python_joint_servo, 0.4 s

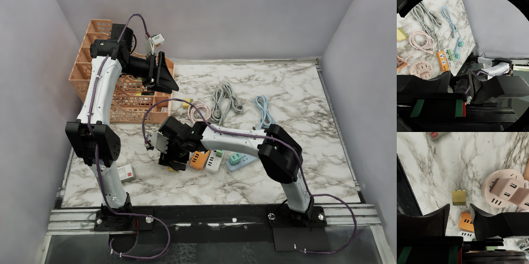R joints 63 118 90 -34 -10 -20, 203 126 62, 5 50 -86, 100 -9 1, 54. L joints -7 110 121 -79 60 2, 351 123 311, 9 -88 -47, -42 -46 78, 51. Camera -180 46 948, 50 -1 -87, -2 -100 0
right.servo_j([1.094, 2.064, 1.572, -0.587, -0.179, -0.355])
right.gripper.move(0.054)
left.servo_j([-0.115, 1.919, 2.118, -1.370, 1.054, 0.036])
left.gripper.move(0.051)

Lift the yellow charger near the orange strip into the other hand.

right.servo_j([1.092, 2.059, 1.569, -0.572, -0.189, -0.362])
right.gripper.move(0.055)
left.gripper.move(0.050)
